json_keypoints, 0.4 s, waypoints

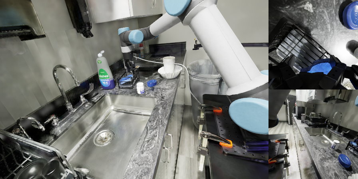R 674 -311 244, 0 0 -100, -71 70 1, 78. Camera 284 524 574, 37 -81 -46, -93 -35 -15
{"arm": {"points": [674.8, -311.8, 363.7, 709.3, -345.6, 243.5, 639.4, -277.0, 244.0]}}

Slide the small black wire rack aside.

{"arm": {"points": [681.8, -288.0, 358.7, 700.5, -332.5, 238.4, 662.4, -242.1, 239.0]}}
